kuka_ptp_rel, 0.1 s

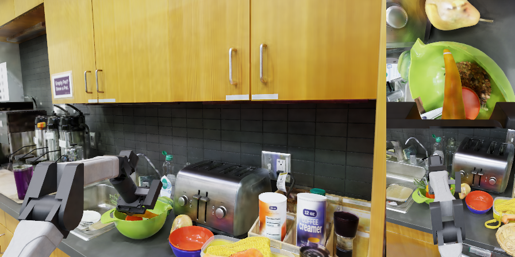R joints 28 146 139 -46 8 97, 557 318 98, 58 16 -80, -76 -26 -60, 31. Camera 0 -399 477, 78 61 -11, 61 -79 -3

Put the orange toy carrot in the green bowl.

PTP_REL {A1 0.00, A2 0.03, A3 0.05, A4 -0.05, A5 0.00, A6 0.01}
GRIP(0.0)
